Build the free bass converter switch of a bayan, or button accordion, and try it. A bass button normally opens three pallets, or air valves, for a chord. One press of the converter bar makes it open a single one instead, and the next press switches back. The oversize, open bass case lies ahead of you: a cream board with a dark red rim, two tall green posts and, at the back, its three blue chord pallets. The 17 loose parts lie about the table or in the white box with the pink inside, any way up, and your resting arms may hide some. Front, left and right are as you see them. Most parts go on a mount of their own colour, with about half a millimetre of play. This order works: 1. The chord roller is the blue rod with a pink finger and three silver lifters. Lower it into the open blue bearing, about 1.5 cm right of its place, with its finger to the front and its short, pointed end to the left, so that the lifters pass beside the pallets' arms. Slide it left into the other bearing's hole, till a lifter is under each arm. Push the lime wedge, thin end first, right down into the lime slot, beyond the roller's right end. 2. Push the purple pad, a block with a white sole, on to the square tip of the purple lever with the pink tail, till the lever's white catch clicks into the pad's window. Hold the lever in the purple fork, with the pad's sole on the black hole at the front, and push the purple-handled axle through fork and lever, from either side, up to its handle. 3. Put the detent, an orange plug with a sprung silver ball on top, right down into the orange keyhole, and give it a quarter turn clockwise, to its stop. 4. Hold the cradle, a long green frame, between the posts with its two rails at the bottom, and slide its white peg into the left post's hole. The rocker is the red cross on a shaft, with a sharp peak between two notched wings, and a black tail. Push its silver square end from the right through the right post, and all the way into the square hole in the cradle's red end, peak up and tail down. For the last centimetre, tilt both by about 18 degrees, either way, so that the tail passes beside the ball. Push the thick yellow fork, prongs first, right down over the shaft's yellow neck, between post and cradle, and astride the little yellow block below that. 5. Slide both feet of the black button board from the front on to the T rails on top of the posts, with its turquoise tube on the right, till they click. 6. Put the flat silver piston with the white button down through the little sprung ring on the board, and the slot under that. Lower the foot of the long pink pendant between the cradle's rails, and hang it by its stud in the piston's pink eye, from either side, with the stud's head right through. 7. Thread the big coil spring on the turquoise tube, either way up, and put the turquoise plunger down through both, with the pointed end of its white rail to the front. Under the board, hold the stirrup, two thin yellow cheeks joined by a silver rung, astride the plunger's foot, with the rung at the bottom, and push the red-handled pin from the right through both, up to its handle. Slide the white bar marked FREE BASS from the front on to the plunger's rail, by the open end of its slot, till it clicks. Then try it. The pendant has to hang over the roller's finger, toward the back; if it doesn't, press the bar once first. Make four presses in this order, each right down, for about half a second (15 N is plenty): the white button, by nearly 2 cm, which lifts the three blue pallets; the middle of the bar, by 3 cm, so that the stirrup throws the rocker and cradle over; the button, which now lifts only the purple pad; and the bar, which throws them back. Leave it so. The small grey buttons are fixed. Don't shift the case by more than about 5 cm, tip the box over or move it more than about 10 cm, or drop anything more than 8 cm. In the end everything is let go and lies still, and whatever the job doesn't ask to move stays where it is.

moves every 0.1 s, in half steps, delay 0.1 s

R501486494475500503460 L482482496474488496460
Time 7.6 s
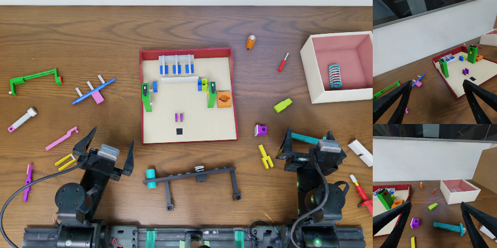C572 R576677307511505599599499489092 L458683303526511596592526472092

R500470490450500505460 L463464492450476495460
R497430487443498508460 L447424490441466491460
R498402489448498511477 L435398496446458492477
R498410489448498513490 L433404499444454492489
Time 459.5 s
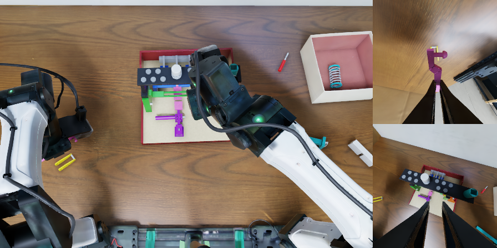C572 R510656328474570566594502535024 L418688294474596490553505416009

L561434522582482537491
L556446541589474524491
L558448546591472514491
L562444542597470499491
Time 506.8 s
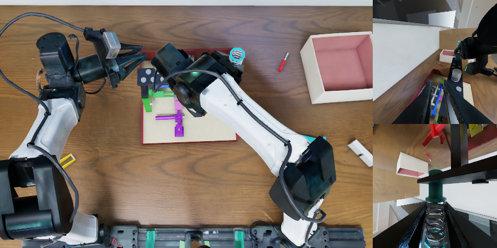C572 R529661346559552562428499569032 L474660346590511543543500410021

hold
hold
R500508500500500500509
R502514500
R504518501
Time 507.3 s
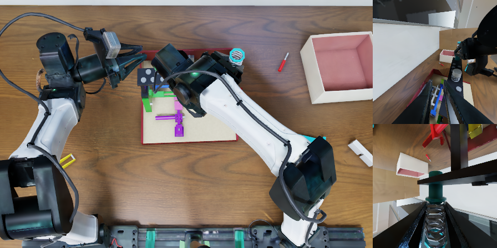C572 R529662346559552562428499569032 L474660346590511543543500410021

R503514503
R505512503
R505514503
R505518503
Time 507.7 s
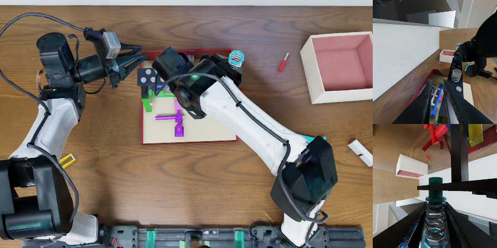C572 R529664346558552562427499569033 L474660346590511543543500410021

R505518503
R505512503
R505506503
R505504503
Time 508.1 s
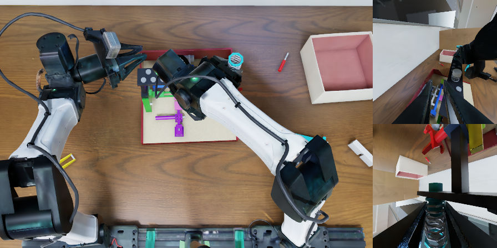C572 R529666346558552562427499569033 L474660346590511543543500410021

R505504503
R503504503
R502504502
R502502500
R502502500
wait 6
R502502502500502500514
R502502502500502500513
R502502502500502500506
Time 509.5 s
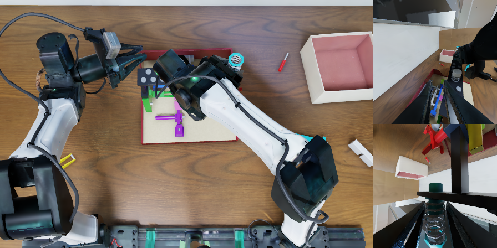C572 R529667346558552562427499569042 L474660346590511543543500410021

hold
hold
hold
R486492491
R475486482
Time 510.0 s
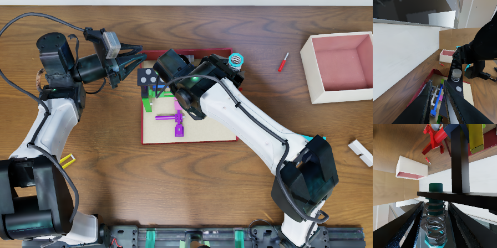C572 R529667346559552562428500569045 L474660346590511543543500410021

R472486486
R464482486507496504500
R469482485505496503500
R469482485
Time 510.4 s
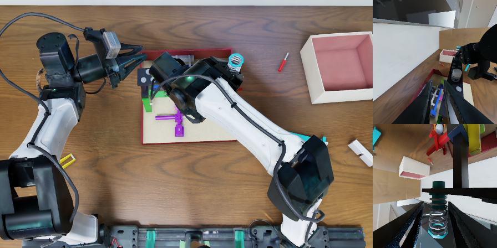C572 R528665343560553560428501570045 L474660346590511543543500410021

R472484488
R472486490
R474488490
R474486490
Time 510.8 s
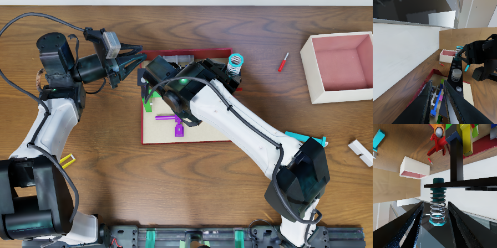C572 R525663341559553561428501570045 L474660346590511543543500410021

R474486490
R477490493
R480494498
R484496498
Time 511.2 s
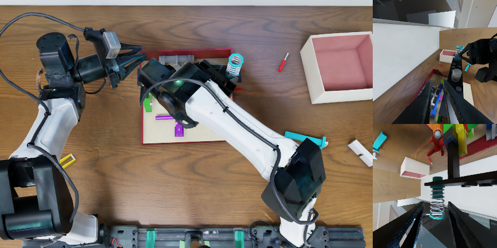C572 R524662340559553561428500570045 L474660346590511543543500410021

R486494499
R486494499
R486494499
R488496499
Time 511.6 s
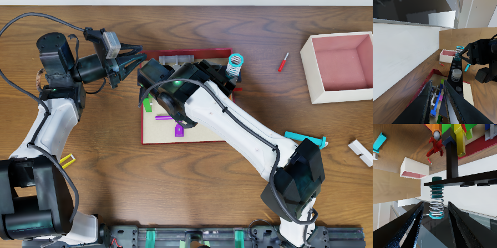C572 R523662340559553561428499570045 L474660346590511543543500410021

R494496501
hold
hold
hold
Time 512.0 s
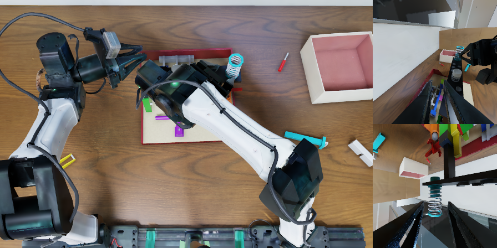C572 R522661339558553562428499569045 L474660346590511543543500410021

hold
hold
hold
R500486498503502505516
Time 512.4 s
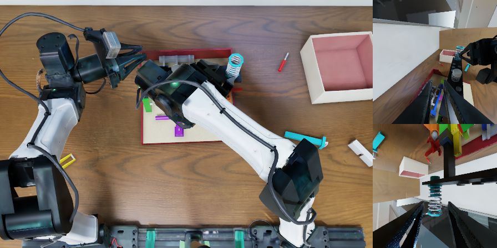C572 R522661340558552562428499569045 L474660346590511543543500410021

R501472496508502510516
R501462496511504515507
R503456495512504519500
R506444493517504524500
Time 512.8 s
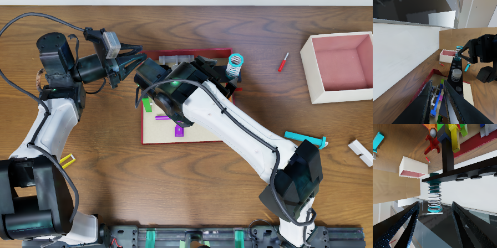C572 R522659340558552563428495570060 L474660346590511543543500410021

R508436490519504527500
R514418485522506531500
R514408483523506536500
R521402478526508541500
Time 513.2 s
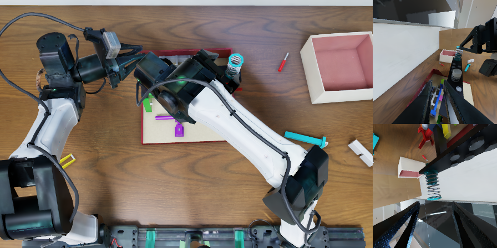C572 R522653340555552565430486570060 L474660346590511543543500410021

R528400477525508543500
R543400475531516556500
R557400476534524567500
R573426483532538577500
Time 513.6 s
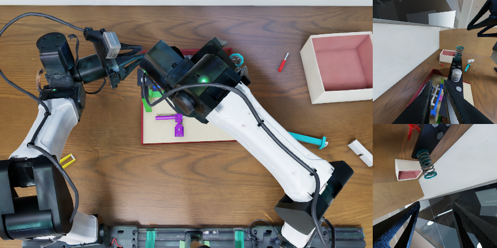C572 R525636337547552571440460569060 L474660346590511543543500410021

R584454492529546580500
R584494500525554581500
R579518503523558583500
R577540505519562582500
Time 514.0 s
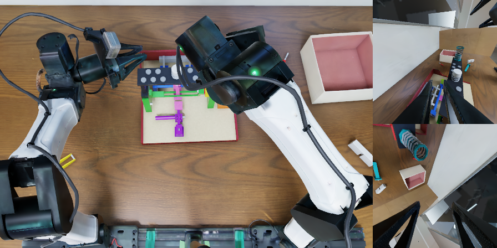C572 R539629337545558568476434571060 L474660346590511543543500410021

R573556504515566579500
R571564503516568577500
R567568501516570577500
R569570495517574573500
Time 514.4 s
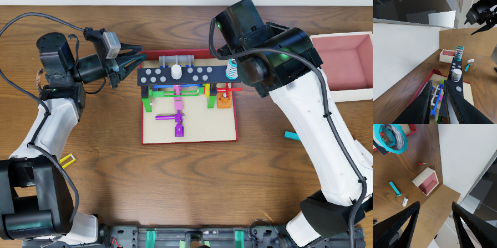C572 R553637340546568557524429566060 L474660346590511543543500410021

R568570490517576571500
R566572488517578569500
R565572484518580567500
R562572479517582563500
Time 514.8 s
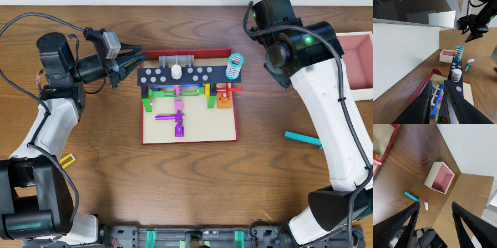C572 R567650340544579543567439543060 L474660346590511543543500410021

R559572474517584561500
R556570471518586559500
R552572469516588557500
R549568466517588555500
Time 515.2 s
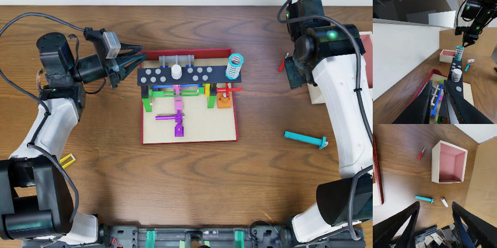C572 R579663337539587528591458504060 L474660346590511543543500410021

R545568463515588552500
R542568458513590550500
R538564457514590548500
R534562456512592548500
